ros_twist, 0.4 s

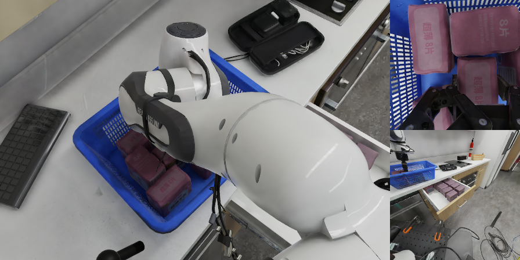R 532 308 71, -20 16 -97, 72 69 -3, 56. Camera 146 204 851, 49 5 -87, 3 -100 -4

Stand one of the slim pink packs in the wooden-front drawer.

twist: {linear: {x: 0.001, y: -0.001, z: 0.076}, angular: {x: 0.00, y: 0.01, z: 0.00}}
gripper: {position: 0.013}
